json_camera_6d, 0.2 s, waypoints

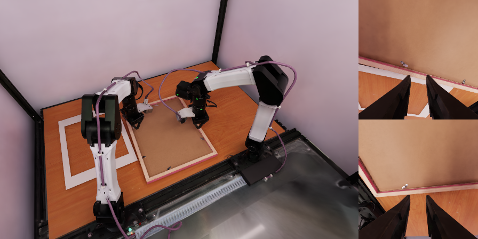R 86 22 909, 2 65 76, -25 -73 64, 28. L -211 27 924, 0 66 75, 68 55 -49, 28. Camera 782, 0 -65 -76
{"right": {"position": [0.086, 0.022, 0.909], "rotation": [-0.969, 0.200, -0.147, -0.248, -0.729, 0.638], "gripper": 0.028}, "left": {"position": [-0.211, 0.027, 0.924], "rotation": [0.735, -0.506, 0.452, 0.678, 0.551, -0.487], "gripper": 0.028}}

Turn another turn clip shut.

{"right": {"position": [0.089, 0.044, 0.907], "rotation": [-0.979, 0.159, -0.129, -0.204, -0.741, 0.640], "gripper": 0.028}, "left": {"position": [-0.222, 0.018, 0.935], "rotation": [0.723, -0.512, 0.465, 0.691, 0.546, -0.473], "gripper": 0.029}}
